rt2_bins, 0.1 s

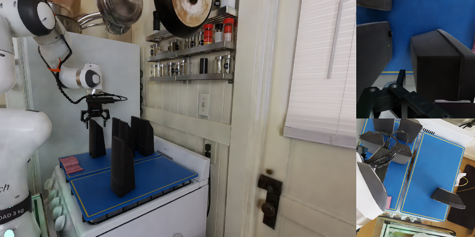R 369 424 202, 0 0 -100, -100 2 0, 87. Camera 72 -646 444, 63 75 -17, 77 -64 3

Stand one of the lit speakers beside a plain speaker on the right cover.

0 128 128 128 128 128 128 0
